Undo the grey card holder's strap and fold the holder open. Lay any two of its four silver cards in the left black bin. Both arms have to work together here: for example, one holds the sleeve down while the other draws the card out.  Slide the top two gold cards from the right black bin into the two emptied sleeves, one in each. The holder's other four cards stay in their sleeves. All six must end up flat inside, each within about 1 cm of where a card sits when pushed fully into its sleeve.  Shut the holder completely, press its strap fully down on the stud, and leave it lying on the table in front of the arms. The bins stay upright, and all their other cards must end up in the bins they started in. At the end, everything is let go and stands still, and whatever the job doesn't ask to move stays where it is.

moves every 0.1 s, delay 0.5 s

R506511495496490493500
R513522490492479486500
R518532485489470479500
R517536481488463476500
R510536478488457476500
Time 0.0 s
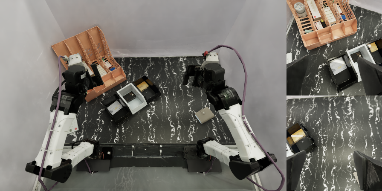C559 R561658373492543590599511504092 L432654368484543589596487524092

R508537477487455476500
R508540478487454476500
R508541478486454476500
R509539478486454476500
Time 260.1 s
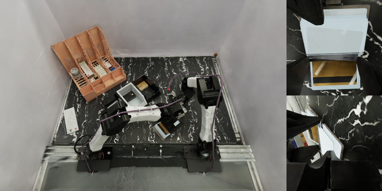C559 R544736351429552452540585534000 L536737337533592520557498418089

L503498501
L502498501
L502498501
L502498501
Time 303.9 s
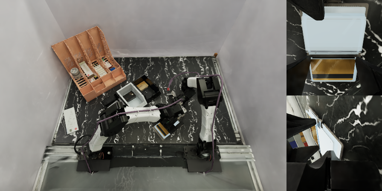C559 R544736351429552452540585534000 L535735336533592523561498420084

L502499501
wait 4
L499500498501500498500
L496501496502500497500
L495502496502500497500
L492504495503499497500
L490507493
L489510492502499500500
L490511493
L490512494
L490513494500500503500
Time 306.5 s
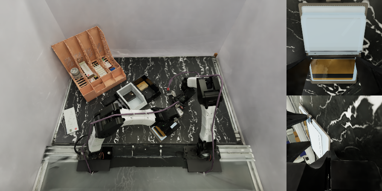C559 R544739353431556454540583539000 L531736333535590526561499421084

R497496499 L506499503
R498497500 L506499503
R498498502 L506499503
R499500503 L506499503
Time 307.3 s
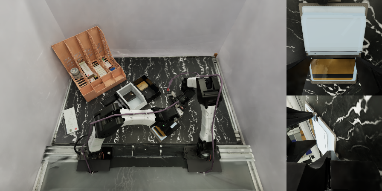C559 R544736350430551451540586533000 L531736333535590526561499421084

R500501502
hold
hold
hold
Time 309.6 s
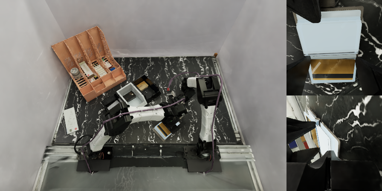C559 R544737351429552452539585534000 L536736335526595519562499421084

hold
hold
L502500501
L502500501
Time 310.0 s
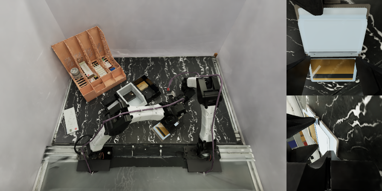C559 R544737351429552452539585534000 L533736334523596517561499421084

L502499501
L502499501
L502499501
L502499501
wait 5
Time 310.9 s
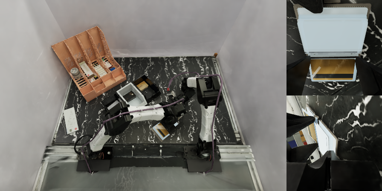C559 R544737351429552452539585534000 L533736334522596517561499421084

R499501500
R498503500
R497505500500499500500
R496506500
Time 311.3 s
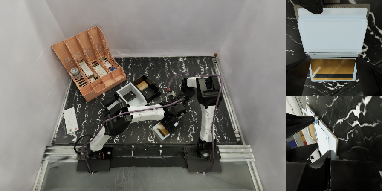C559 R543737351430552451539585534000 L533736334523596517561499421084

R497507500 L501499500502500496500
R498508500 L501497500504500494500
R500509500 L500496499506500491500
R500509500 L500491500508500489500
R500510499 L500488502509499488500
R500510499 L500488502509499489500
R500509499 L500489502507499491500
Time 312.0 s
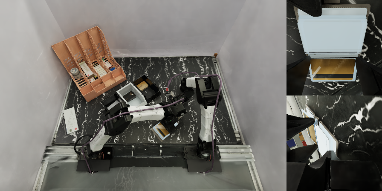C559 R543737351430553451539585536000 L533737334524596517561499421084

R500508499 L500489502505499494500
R500508499 L500490502503499496500
R500508499 L499490501503499496500
R500508499 L499490501503499496500
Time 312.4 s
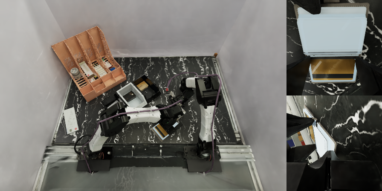C559 R542738351430553451539585536000 L533737334531592522561499421084

R501507500 L499490501503499497500
R502507501 L500492501
R502507501 L500496501
R502507501
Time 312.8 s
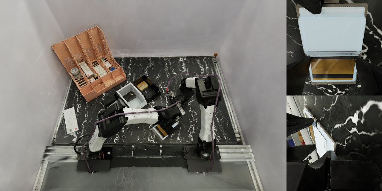C559 R542738351430551451539586534000 L533736334534591524561499421084

R502507501 L498501499
R502507501 L498502499
R502507501 L498502499
R502507501 L498502499
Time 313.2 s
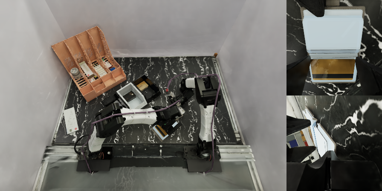C559 R542738350429551451539586533000 L534734335537589527561499421084

R502507501 L498502499
R502507501 L498501499
R502507501 L498501499
R502507501 L498501499
R502507501 L498501499
R502507501 L499501500
R502507501 L500501501
R502507501 L502501502
R502507501 L503500503
R502507501 L505500504
R502507501 L506500504
R502507501 L507500505
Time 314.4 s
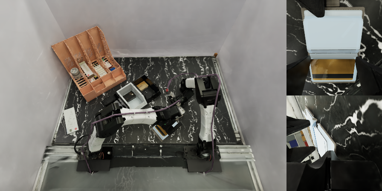C559 R542738350429551451539586533000 L533734335536589527561499421084

R502507501 L508501505
R502507501 L508502505
R502507501 L508503504
R502507501 L507505504
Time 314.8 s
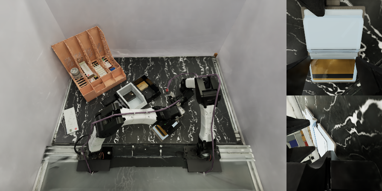C559 R542738350429551451539586533000 L533734335536589527561499421084

R502507501 L507505504
R502507501 L507506504
R502507501 L506505503
R502507501 L502504502
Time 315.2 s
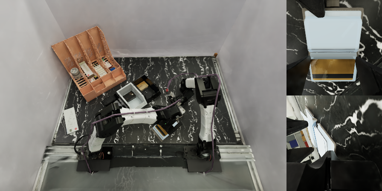C559 R542738350429551451539586533000 L534732335536589527561499421084

R502507501 L501501501
R502507501 L501499501
R502507501 L501499501
R502507501 L501499501
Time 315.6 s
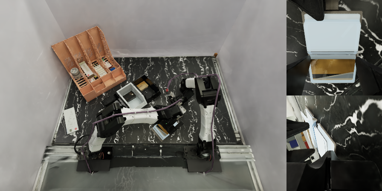C559 R542738350429551451539586533000 L535734335536590527561499421084

R502507501 L501499501
R502507501 L501499501
R502507501 L501499501
R502507501 L501499501
R502507501
R502507501
R502507501 L502498501501500498500
R502507501 L503497502
R502507501 L503497502502500497500
R502507501 L503497502502500497500
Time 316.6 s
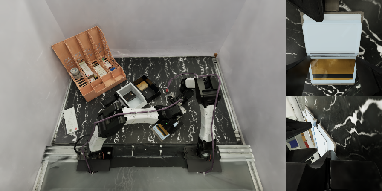C559 R542738350429551451539586533000 L535734336535590526561499421084

R502507501 L504497502502500496500
R502507501 L504497503502500496500
R502507501 L503498503502499497500
R502507501 L501499503502499498500
R502507501 L500499502502499498500
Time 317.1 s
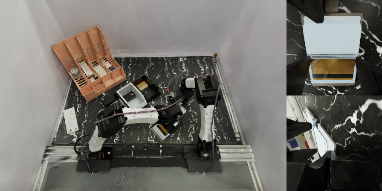C559 R542738350429551451539586533000 L536734336536589527561499420084

R502507501 L500500503502499498500
R502507501 L499500502
R502507501 L498501501
R502507501 L496502500
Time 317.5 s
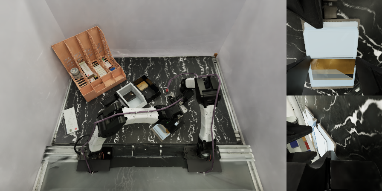C559 R542738350429551451539586533000 L538733337540587528560498420084

R502507501 L496502499
R502507501 L495502499
R502507501 L495502499
R502507501 L495502499
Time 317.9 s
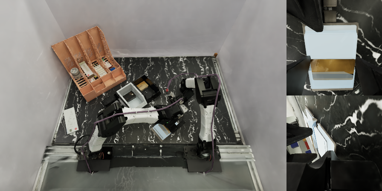C559 R542738350429551451539586533000 L539732338541586529560498420084

R502507501 L497500499
R502507501 L499497500
R502507501 L500496500
R502507501 L500496500
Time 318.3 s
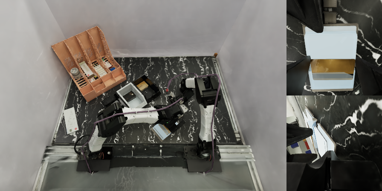C559 R542738350429551451539586533000 L539733338541586529560498420084

R502507501 L500496499
R502507501 L500496499
R502507501 L500496499
R502507501 L501497499
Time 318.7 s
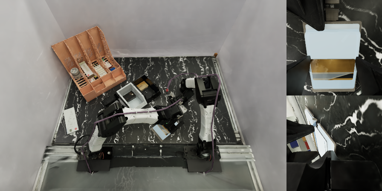C559 R542738350429551451539586533000 L538734338540587530561499420084

R502507501
R502507501
R502507501
R502507501
R502507501 L502501501
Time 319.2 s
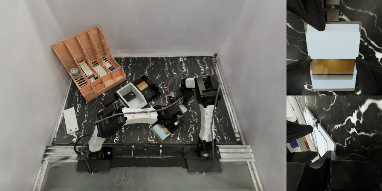C559 R542738350429551451539586533000 L538733338541586530561499421084

R502507501 L505500503
R502507501 L507500505
R502507501 L510499506
R502507501 L512500508
R502507501 L511504508
R502507501 L509510509
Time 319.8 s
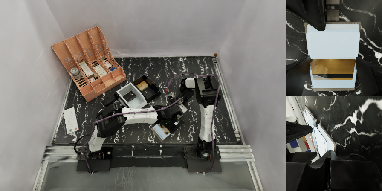C559 R542738350429551451539586533000 L538733338541586530561499421084

R502507501 L507513509499501504500
R502507501 L504514507499501504500
R502507501 L504513507498501504500
R502507501 L505512507498501504500
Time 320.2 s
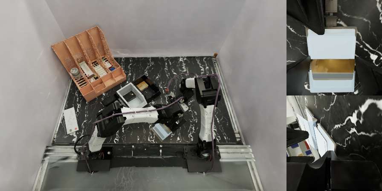C559 R542738350429551451539586533000 L541729339544584531561498421084

R502507501 L505512507498501504500
R502507501 L503513506499501504500
R502507501 L499514503499501504500
R502507501 L499514503499502504500
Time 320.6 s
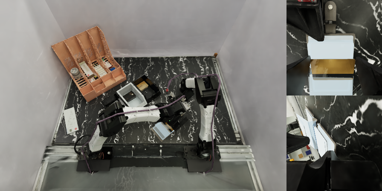C559 R542738350429551451539586533000 L543729341544584531561498421084

R502507501 L499514503499502504500
R502507501 L499514503499502504500
R502507501 L499512502499501503500
R502507501 L499508501
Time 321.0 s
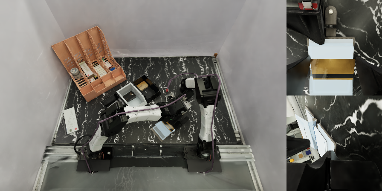C559 R542738350429551451539586533000 L545729342543584532562498421084

R502507501 L500502500
R502507501 L501498500
R502507501 L501498500
R502507501
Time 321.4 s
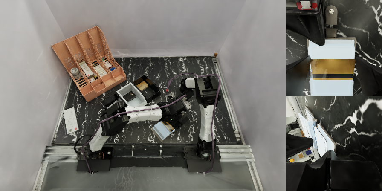C559 R542738350429551451539586533000 L544732342541586531562499421084

R502507501
R502507501
R502507501
R502507501 L501499500
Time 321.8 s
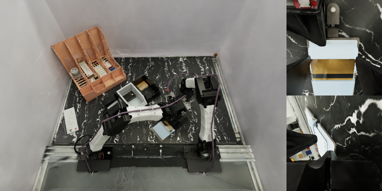C559 R542738350429551451539586533000 L544732343541586531561500421084

R502507501 L501499500500500498500
R502507501
R502507501 L501499500501500497500
R502507501 L501499500501500497500
R502507501 L501499500501500497500
R502507501
R502507501502499499500 L499498499
R502507501 L499497499
R502507501502499499500 L500495500
